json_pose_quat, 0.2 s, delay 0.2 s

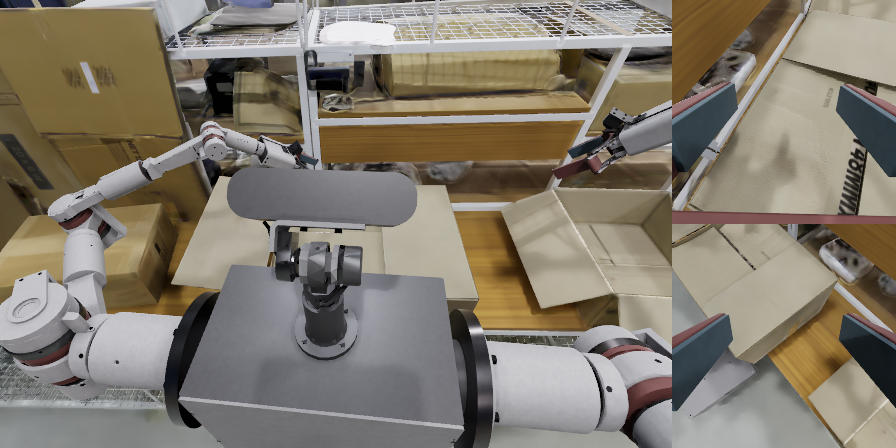R 464 -403 583, 37 53 -76, 81 -58 0, 78. L 666 105 400, 39 -70 -59, -89 -44 -6, 73. Base. Head 0 47. Camera -130 -41 981, 71 10 -70, 10 -99 -3
{"right": {"position": [0.464, -0.403, 0.583], "rotation": [0.158, -0.835, -0.429, -0.305], "gripper": 0.078}, "left": {"position": [0.666, 0.105, 0.400], "rotation": [0.213, 0.751, -0.483, 0.398], "gripper": 0.073}, "base": [0.000, 0.000, 0.000], "head": [0.000, 0.819]}

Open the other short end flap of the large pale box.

{"left": {"position": [0.617, 0.001, 0.369], "rotation": [0.245, 0.735, -0.492, 0.396], "gripper": 0.072}, "head": [0.000, 0.817]}
